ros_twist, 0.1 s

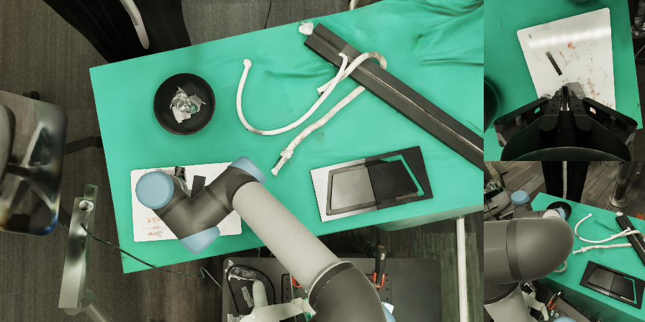R 288 460 36, 1 -6 -100, -99 10 -2, 9. Camera 260 294 1218, 10 1 -99, 4 -100 -1

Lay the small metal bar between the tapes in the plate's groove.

twist: {linear: {x: 0.001, y: -0.262, z: 0.067}, angular: {x: 0.01, y: -0.01, z: 0.18}}
gripper: {position: 0.000}
